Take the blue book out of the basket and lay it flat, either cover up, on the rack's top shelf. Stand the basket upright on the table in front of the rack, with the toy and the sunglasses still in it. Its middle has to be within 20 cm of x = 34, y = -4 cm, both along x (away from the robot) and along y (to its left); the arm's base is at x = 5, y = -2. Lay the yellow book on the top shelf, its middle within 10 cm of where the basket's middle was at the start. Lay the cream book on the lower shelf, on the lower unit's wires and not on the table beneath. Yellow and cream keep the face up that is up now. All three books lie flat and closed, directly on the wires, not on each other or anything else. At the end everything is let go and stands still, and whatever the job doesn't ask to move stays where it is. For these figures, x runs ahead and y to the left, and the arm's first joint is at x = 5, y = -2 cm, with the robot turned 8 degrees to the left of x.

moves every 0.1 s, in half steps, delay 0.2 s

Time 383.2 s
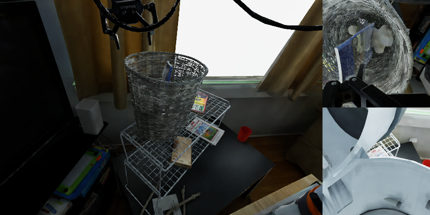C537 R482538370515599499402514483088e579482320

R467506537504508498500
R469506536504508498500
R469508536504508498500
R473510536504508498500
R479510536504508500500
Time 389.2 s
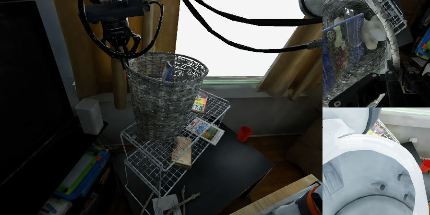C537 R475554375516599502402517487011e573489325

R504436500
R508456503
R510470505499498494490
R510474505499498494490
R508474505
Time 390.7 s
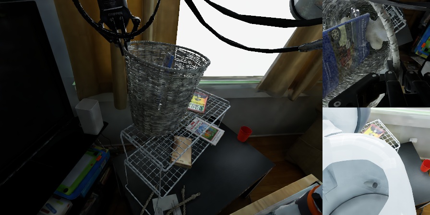C537 R475543376517598501402517487012e570490325

R504498498
R504498498
R504498498
R504498498
R504498498
R504498498
R534500499
R564500499
R591502498
R581504495
R587506491
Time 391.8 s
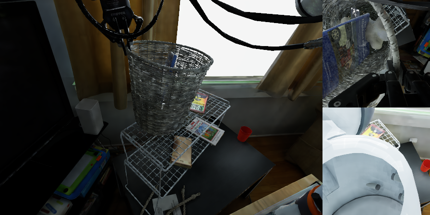C537 R480542376519598502403519487012e574487323

R589510487
R596512486
R579512487
R585512489
R589512491
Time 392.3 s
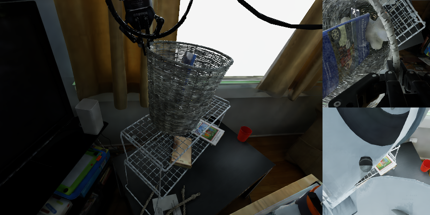C537 R494542376519598502403519487012e584479316

R597512492501500506490
R581508497501500506490
R585506497501500506490
R585506497503500506490
R593506498501500508490
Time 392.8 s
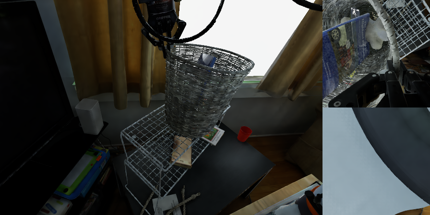C537 R511543375520598501403520487012e592472302

R574506498503500508490
R578506499503500506490
R580506499503500506490
R588506499503500508490
R572506502503500508490
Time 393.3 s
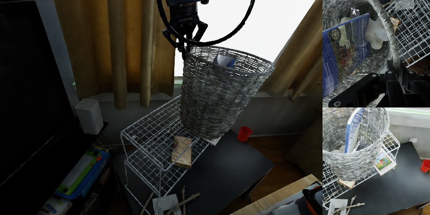C537 R525543374521598501403520487012e597470291

R574506504503500508490
R578506505503498508490
R584506505503498508490
R568506506505500508490
R570510506505500508490
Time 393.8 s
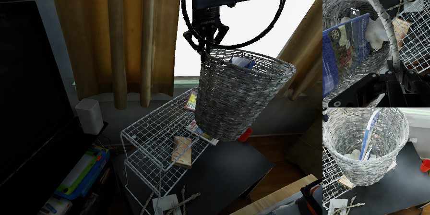C537 R540544374521598500403520487012e600470280

R572514506505500508490
R580518507505500508490
R586526509505500506490
R587532511505500506490
R577534513505498506490
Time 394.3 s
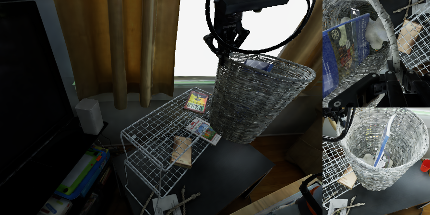C537 R556546373520598500403520487012e603471271

R573544512505498506490
R571552514507498507490
R563552515507498507490
R559560517508500505490
R557566519508500505490
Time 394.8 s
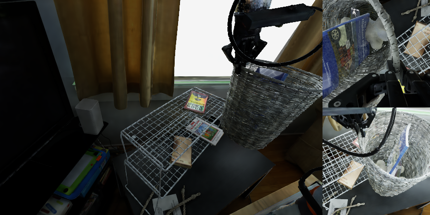C537 R571553373519598499403519487012e605472264

R552564520508500503490
R550572520508498503490
R548578522508498503490
R546582524508498503490
R544586524508498501490
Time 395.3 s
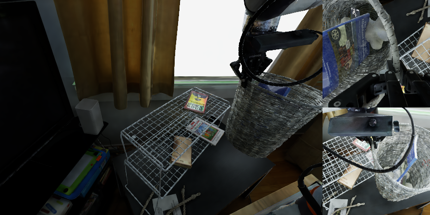C537 R581567373518598499402517487012e605472263

R540590525506498501490
R538594527506498501490
R528572528
R528574528
R528576530
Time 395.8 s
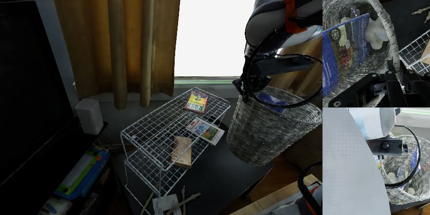C537 R588584374517599500402517487012e604472267

R532586531506498499490
R526572528
R524576526
R522582526
R522590526506500501490
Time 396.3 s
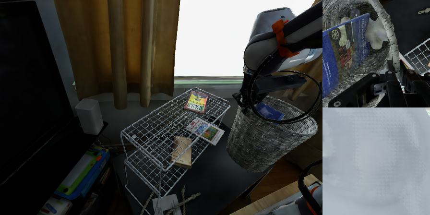C537 R593597375517599500402517486012e603470276

R518574524506502501490
R514580521504504500490
R510584521506506501490
R510594521506506501490
R504580518506506502490
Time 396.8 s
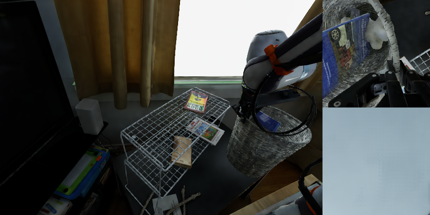C537 R597609376518598500403518484012e602469287

R499584516504506504490
R495590516504506504490
R493598517506506504490
R486580519505506506490
R482586519503508508490
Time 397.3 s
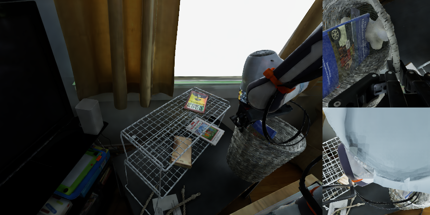C537 R600625376521598501404521484012e606471305

R482584521503508508490
R484582521503508508490
R483578517503506508490
R481562514501506508490
R477552512501506506490
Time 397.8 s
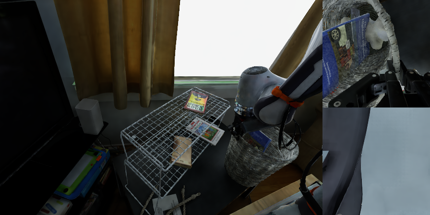C537 R601638377520598502403520484012e611476321

R477542510503506506490
R477536510503506506490
R479532508503506506490
R479530506503506506490
R482528504504506504490
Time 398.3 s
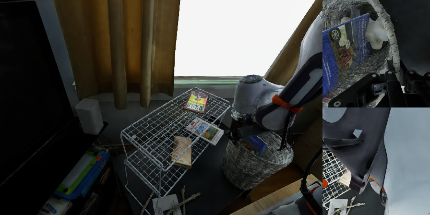C537 R601646378519598501403519484012e612482331

R480528502503506506490
R480526502501506506490
R480522498501506506490
R482520496501504506490
R482520496499504508490
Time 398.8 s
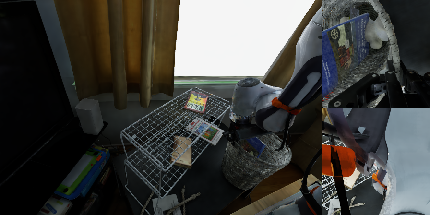C537 R601649379520598502403520485012e612484334

R482518495499504508490
R482518495499506508490
R482518495499506508490
R482516495499504508490
R486514495499504506490
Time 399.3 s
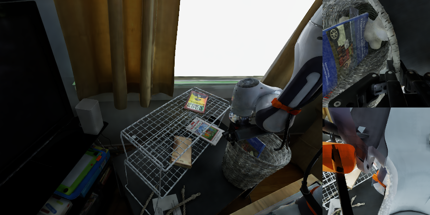C537 R600649379519598503403520486011e612484335

R492510495
R498504498
hold
hold
hold
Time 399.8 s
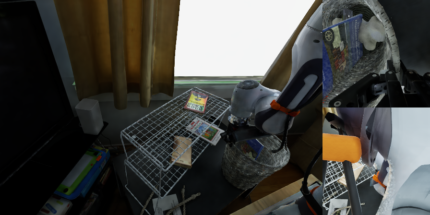C537 R598651378517599502402517487011e612486337

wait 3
R502498498500498500537
R502498498500498500537
R502498498500500500537
R500498498500500500527
R496498498500500500517
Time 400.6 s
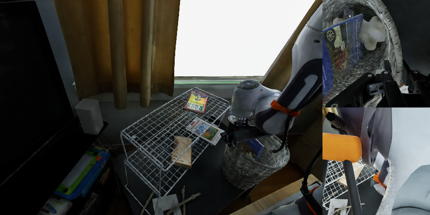C537 R599651379517599502402517487031e612486337

R496498498500500500507
R496498498
R496498498
R496498498
R496498498
R496498498
R496498498
hold
R500454498
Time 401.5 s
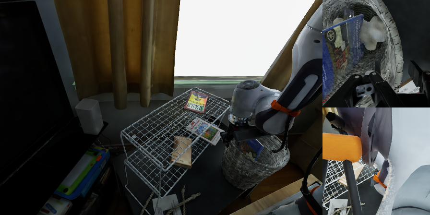C537 R599651379517599502402517487048e612485336

R502410500
R528378502506506502522
R560358501514510503522
R602364499522518506520
R623378494525524510510
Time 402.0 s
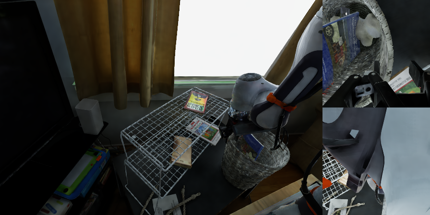C537 R596643381514599503401514490055e612481329

R623410498521522514500
R614438504515520515500
R599474512500516518500
R587502521490512521500
R570536530478506524500
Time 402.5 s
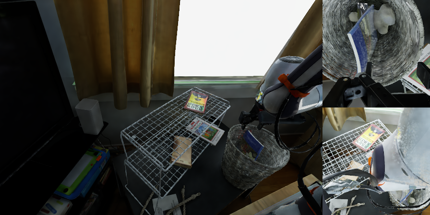C537 R617624382506599512401505509070e611471308

R559560539468500525500
R548576546462498527500
R544582548462498525500
R542580546466498523500
R533562537476498518500
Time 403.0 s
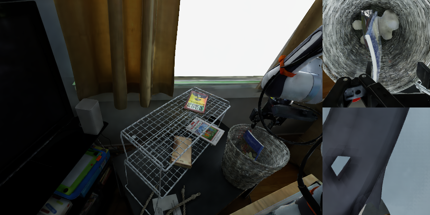C537 R627628385496600499401496512070e615474314

R528552530481498516500
R522542524483498515500
R520534522483498515500
R520530522485498515500
R520528520487500513500
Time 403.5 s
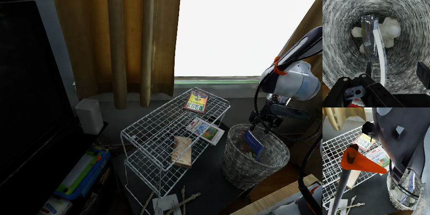C537 R631638389488598484401490513070e622481329

R519526518489500513500
R519526516489500513500
R517524513489498513500
R515520513491498511500
R513516511493500509500
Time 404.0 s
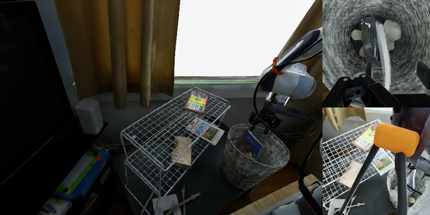C537 R633641391484596478402487514070e625486335

R509512509495500508500
R507508507497500508500
R508506505497500508500
R508504503497500508500
R508504505499500506500
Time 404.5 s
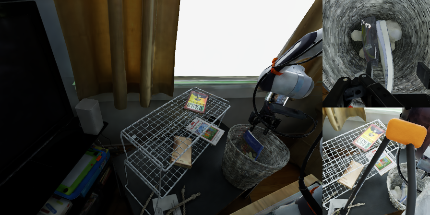C537 R634643393483595475402486514070e626488337

R506504502
R502504502
hold
hold
hold
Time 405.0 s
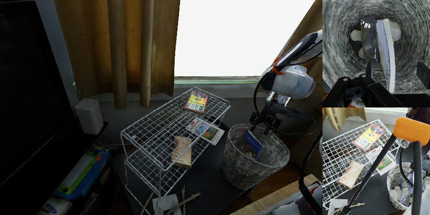C537 R635644393480595475402483514070e627489338

R496498500
R496498500
R496498500
R496498500
R496498500
hold
R494516496500496500500
R495534494500494500500
R493552489500492500500
R493566489500490498500
R497574492502490498500
